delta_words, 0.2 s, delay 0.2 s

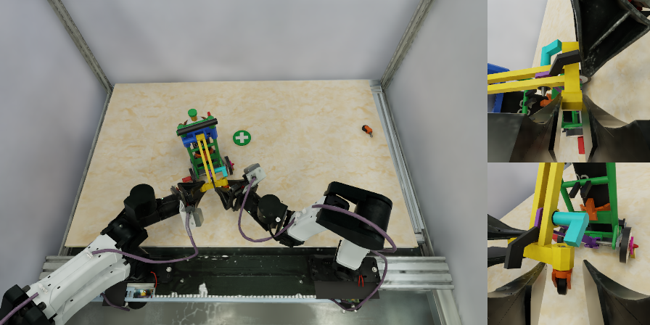R -90 810 380, -68 0 73, 69 32 65, 40. L -150 791 365, 86 21 47, 16 76 -63, 21. Camera 946, -3 87 49, 100 4 0

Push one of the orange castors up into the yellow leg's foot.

R right 1 down 5 near 4 tipnear 1 ccw 1 open 1 L left 1 down 1 ccw 1 close 13
